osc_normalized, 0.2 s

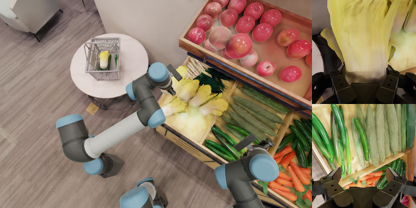R 562 -442 550, 50 -23 -83, 80 -25 55, 85. L 622 78 513, 32 -5 -95, -33 -94 -6, 65. Camera 243 -92 1298, 30 20 -93, 56 -83 0

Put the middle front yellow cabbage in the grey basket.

[0.000, 0.000, 0.000, 0.000, 0.000, 0.000, -1.00, 0.237, 0.598, -0.170, 0.184, 0.043, 0.007, 0.40]
